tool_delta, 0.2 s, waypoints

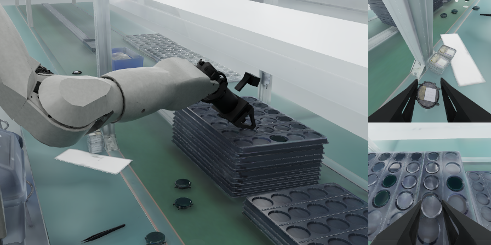R 172 458 1186, 61 71 36, 45 7 -89, 43. L -331 572 1471, 71 58 -40, -52 5 -85, 49. Camera 635, 0 36 93, 100 0 0

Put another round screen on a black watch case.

R500500500500500500494 L504531478501499498489
